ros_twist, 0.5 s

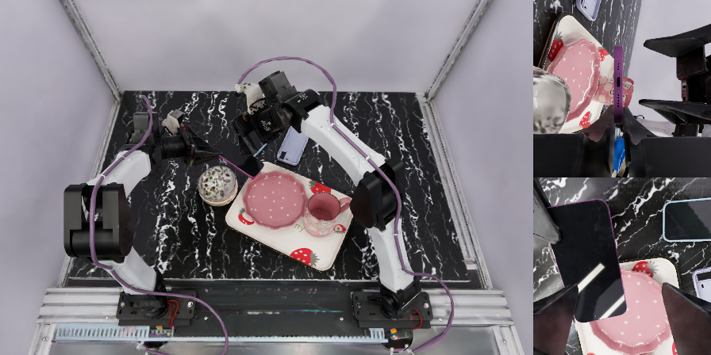R 394 62 191, 24 63 -74, 77 -59 -25, 87. L 372 159 180, 41 -83 -38, 17 -34 92, 8. Camera -162 18 959, 50 0 -86, 1 -100 0

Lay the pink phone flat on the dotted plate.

right_twist: {linear: {x: -0.001, y: -0.002, z: -0.004}, angular: {x: 0.00, y: 0.01, z: -0.02}}
right_gripper: {position: 0.088}
left_twist: {linear: {x: 0.000, y: 0.000, z: 0.000}, angular: {x: 0.00, y: 0.00, z: 0.00}}
left_gripper: {position: 0.000}
